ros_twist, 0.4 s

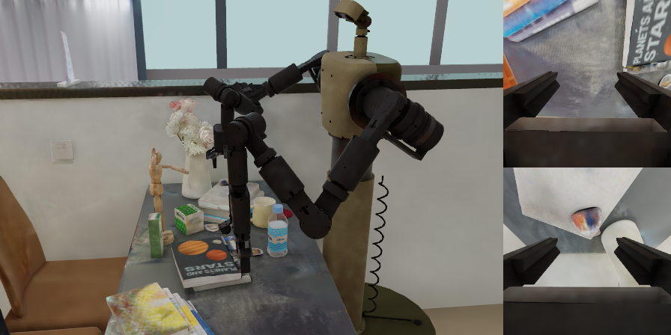R 404 -273 153, 0 -46 -89, 100 0 1, 76. L 400 416 141, -5 -1 -100, 4 -100 1, 78. Camera 492 1494 791, -10 -93 -34, -99 10 0

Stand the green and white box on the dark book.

right_twist: {linear: {x: 0.000, y: 0.000, z: 0.000}, angular: {x: 0.00, y: 0.00, z: 0.00}}
right_gripper: {position: 0.077}
left_twist: {linear: {x: 0.115, y: -0.150, z: -0.045}, angular: {x: -0.13, y: -0.26, z: -0.35}}
left_gripper: {position: 0.078}
